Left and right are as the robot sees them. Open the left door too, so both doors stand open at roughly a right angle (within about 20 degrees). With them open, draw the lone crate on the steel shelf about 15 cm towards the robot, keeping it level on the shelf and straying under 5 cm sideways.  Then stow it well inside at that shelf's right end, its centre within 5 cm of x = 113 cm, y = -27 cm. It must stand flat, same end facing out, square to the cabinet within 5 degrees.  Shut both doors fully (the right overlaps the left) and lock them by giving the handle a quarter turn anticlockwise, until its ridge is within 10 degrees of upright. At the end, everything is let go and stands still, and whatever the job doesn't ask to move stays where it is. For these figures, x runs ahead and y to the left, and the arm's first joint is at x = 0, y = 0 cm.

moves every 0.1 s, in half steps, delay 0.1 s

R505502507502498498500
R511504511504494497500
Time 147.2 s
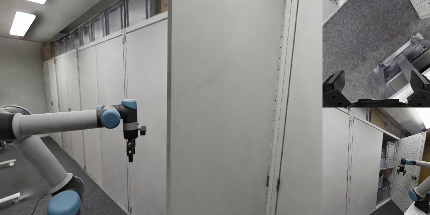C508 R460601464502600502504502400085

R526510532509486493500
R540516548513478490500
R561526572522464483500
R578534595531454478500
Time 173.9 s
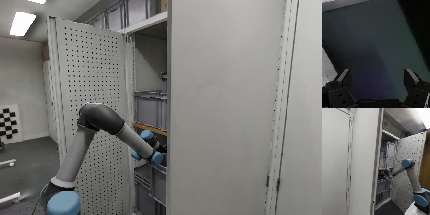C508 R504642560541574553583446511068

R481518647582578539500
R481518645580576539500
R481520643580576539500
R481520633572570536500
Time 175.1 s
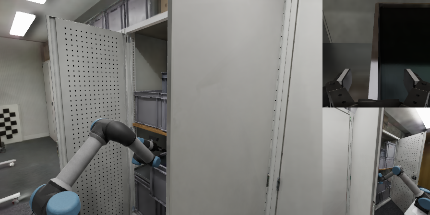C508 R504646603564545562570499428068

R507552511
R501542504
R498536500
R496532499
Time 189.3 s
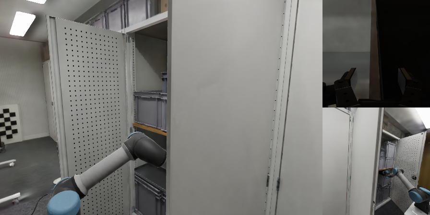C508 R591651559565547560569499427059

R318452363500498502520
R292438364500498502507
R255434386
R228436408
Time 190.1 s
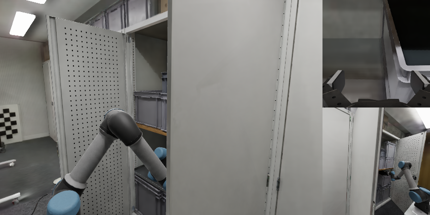C508 R540638533564547560569499427085

R182446465497498506500
R182448467
R181448469497500506500
R183448471
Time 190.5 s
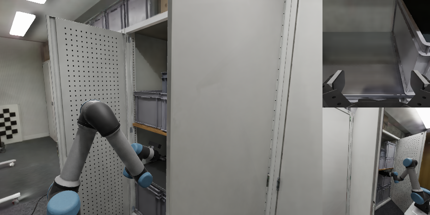C508 R503631529563549560569499428085

R183448469
R183450469496502503500
R186450467
R186450465496500503500
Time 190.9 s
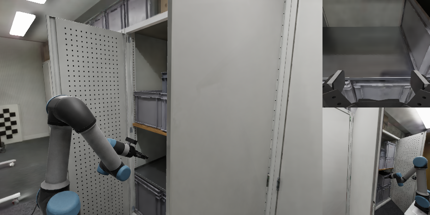C508 R465624527563550559569500427085

R186450465
R186450463496500503500
R188448464
R188446464496500503500
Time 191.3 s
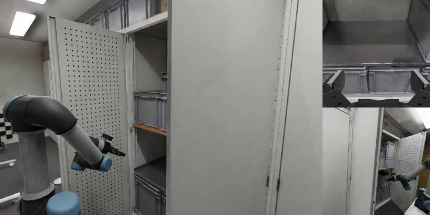C508 R428618524563552558568500427085

R188444464
R188442466
R188442466498500502500
R188440466
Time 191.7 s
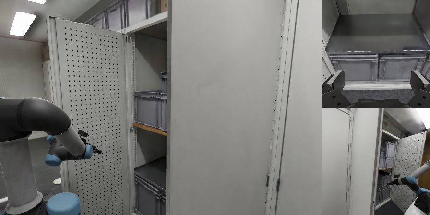C508 R391612521562554557568500426085

R189442472498502500500
R190444478
R199450505498504498500
R207458533500506498500
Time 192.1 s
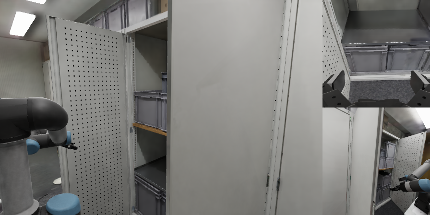C508 R354604519562555556567500426085

R229468572501510496500
R248478607503514494500
R278488628503516494500
R300496641503516492500
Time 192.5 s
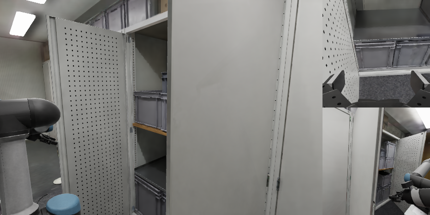C508 R322599527565554553564500423085

R358502645503514494500
R409504643503512494500
R475506630501508496500
R525508616501504496500
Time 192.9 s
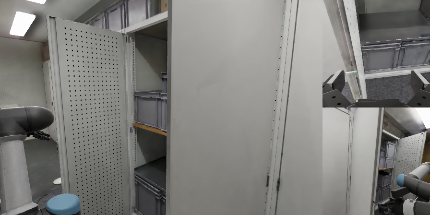C508 R303598545569552550559501419085

R547508591
R554508569
R538508545
R525510525
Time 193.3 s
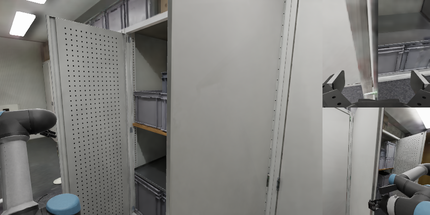C508 R307597557570551550557501418085

R513510512
R506510503
R502512498
R500512498
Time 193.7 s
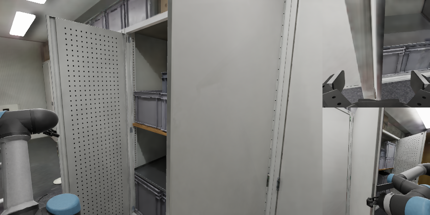C508 R309597560570551550557501418085

R501510496
R500508498
R500506498
hold
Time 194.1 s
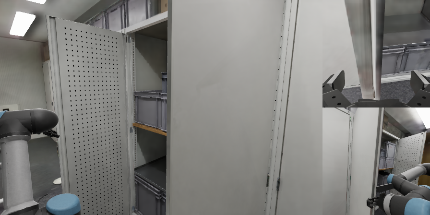C508 R309598560570551549558500418085

hold
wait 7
R507498493
R514496486
R530496474
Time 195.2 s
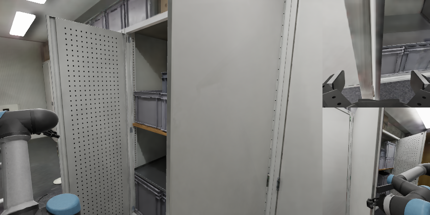C508 R309599559570551549558499418085

R543494461
R570494443
R592494425500498502500
R627494404
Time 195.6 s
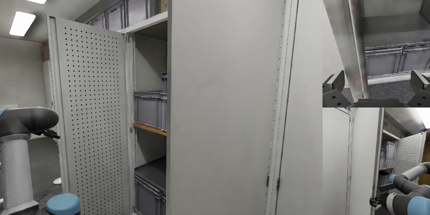C508 R314599555570551549558499418085

R654494387498496502500
R679494380
R696496376498496502500
R707496380
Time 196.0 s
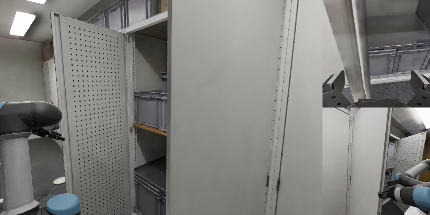C508 R330599543569552550559499419085

R715498385500496502500
R722498394500496502500
R726500402500494502500
R731500413
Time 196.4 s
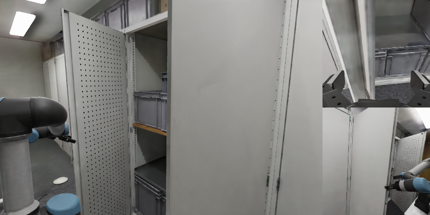C508 R355598530568553551560499420085

R732500423500494502500
R734500436
R737500444500494502500
R738500456
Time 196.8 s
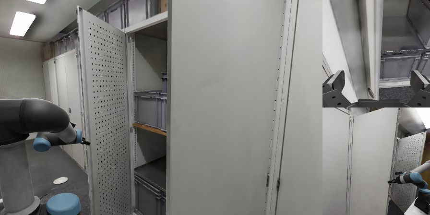C508 R383599521566554552562499422085

R739498464
R739498477
R740496485500496498500
R742496497
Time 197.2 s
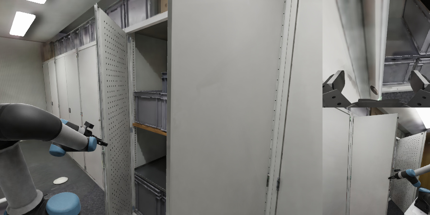C508 R411599517565555553563500423085

R741496507502498496500
R742496519505498495500
R740496529505500495500
R735498541505500495500
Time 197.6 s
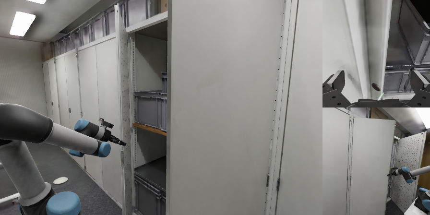C508 R440599518565554554564500423085

R731498550505500495500
R720498559503500494500
R711498566
R699498570502500496500
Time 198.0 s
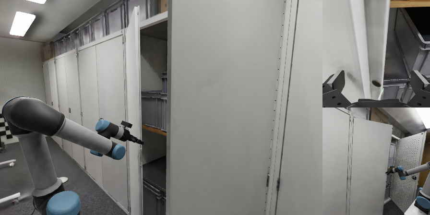C508 R467599524566552555564500423085

R686498575
R672498577502500496500
R661498579
R647498580502500496500
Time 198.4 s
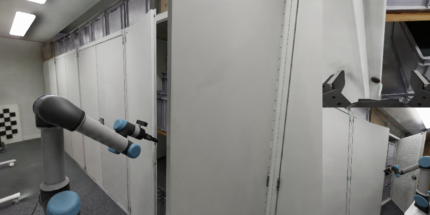C508 R490598533566550555564500423085

R637498578
R623498576
R616498573502500498500
R604500568
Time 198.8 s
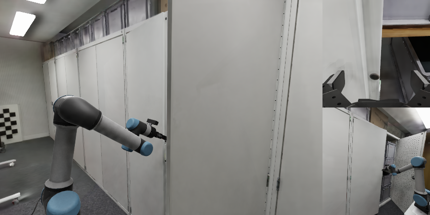C508 R506598543567549556564499423085

R597500563502500498500
R586500555
R578500548
R569500541
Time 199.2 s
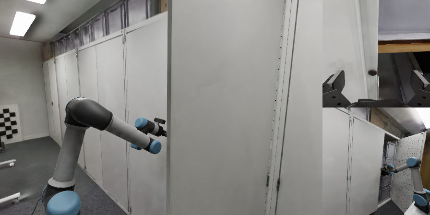C508 R518598551567548556564500423085

R560502536
R551502529
R541502524500500498500
R532500516
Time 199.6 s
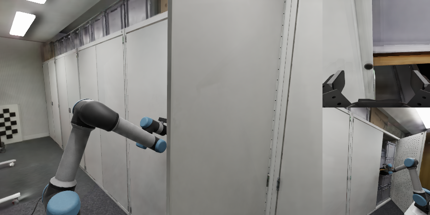C508 R525598556568548556564500423085

R524500513
R517500508
R512500504
R508500501
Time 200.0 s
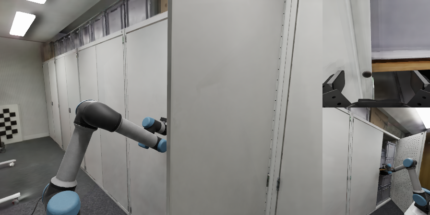C508 R528598558568547556564499423085

R506500499
R504500499
R504500499
R504500499
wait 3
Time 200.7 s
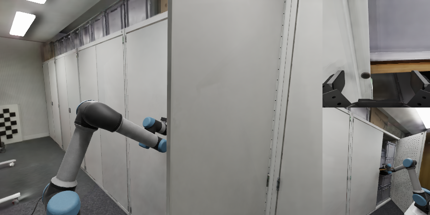C508 R529598558568547556564499423085

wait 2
R492500487
R485500472500498502500
R467500431498494504500
R447498394495492505500
R426496341493488509500
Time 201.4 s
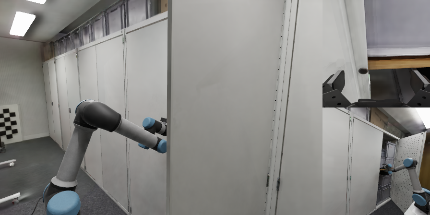C508 R527599554567548557565499424085

R409494301491486511500
R399494267489486511500
R393496248488486513500
R393496236488486513500
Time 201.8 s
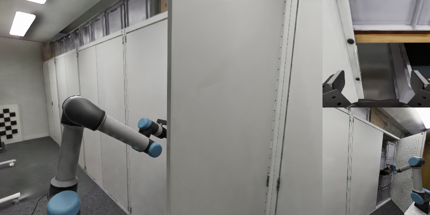C508 R519598532562553558569499427085

R396496230488486513500
R398498231489486511500
R399498233489486511500
R405498250489488511500
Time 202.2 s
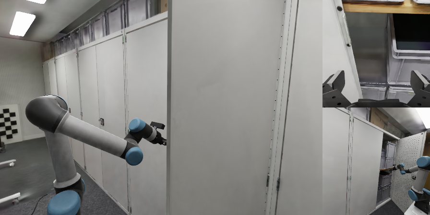C508 R507597499555560558573499432085

R413498267491488509500
R420500292491490509500
R428500309493492507500
R432498324493492507500
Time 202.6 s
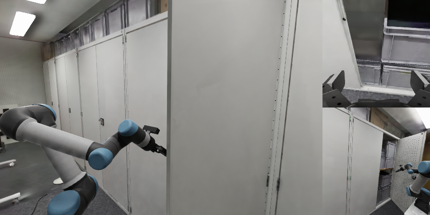C508 R497597470550565558576499435085

R437498334495492505500
R439496335495492505500
R439494335496492503500
R436494324496490503500
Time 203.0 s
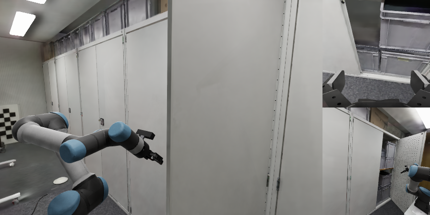C508 R490597448545569557579500438085

R435494316498490502500
R430494295500488500500
R426494279500486500500
R422496262504484499500
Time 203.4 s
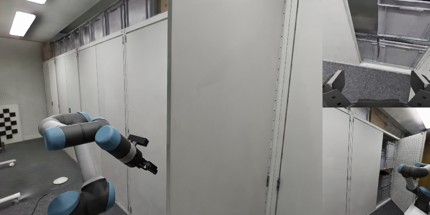C508 R483597425542570557581500441085

R419496254506484497500
R420498248509484495500
R422502246509482493500
R457504258509484493500
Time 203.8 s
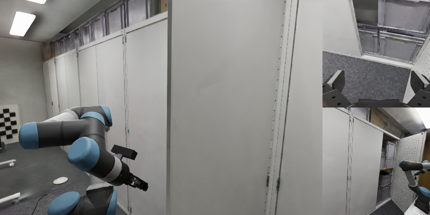C508 R475597396539569561584500446085

R489506273509484493500
R552510303511486493500
R605512326511488493500
R644512384509490493500
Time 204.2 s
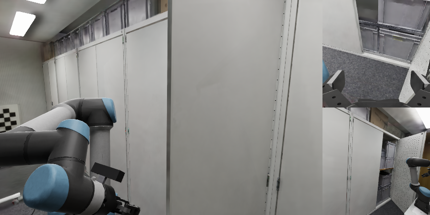C508 R473597368537565567588500452085

R668512433507492495500
R661508491504494497500
R647506531
R615502547
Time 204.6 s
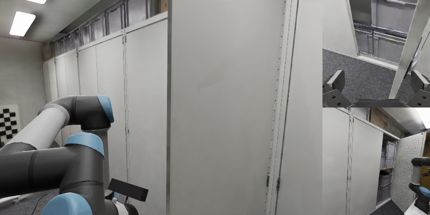C508 R490598358536562570589500455085

R588502550
R556500537
R533500524
R518500514
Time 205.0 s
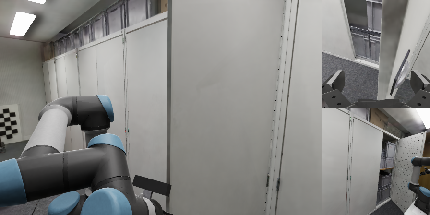C508 R502598363535562570590500456085

R509500509
R505502507
R503502504
hold
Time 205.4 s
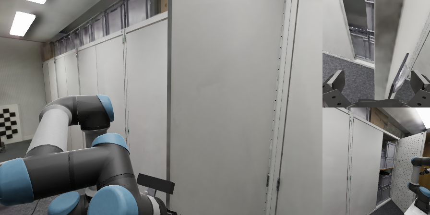C508 R503598364535562570590499456085

hold
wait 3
R493500507
R486500516
R470500545500498500500
